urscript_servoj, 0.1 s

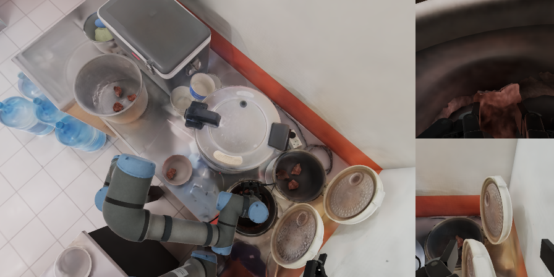R joints 43 -123 107 -122 -52 -31, 466 -377 569, 85 -2 -53, -1 -100 2, 87. L joints 31 -63 94 -118 -80 -106, 468 -134 82, 12 13 -98, 72 -70 0, 37. Camera 365 30 1225, 15 15 -98, 71 -70 0
servoj([0.7435, -2.1458, 1.8695, -2.1370, -0.9067, -0.5412]) # right
rq_move(1) # right
servoj([0.5352, -1.1011, 1.6356, -2.0529, -1.3969, -1.8494]) # left
rq_move(147) # left

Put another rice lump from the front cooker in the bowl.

servoj([0.5336, -1.1091, 1.6281, -2.0375, -1.3970, -1.8510]) # left
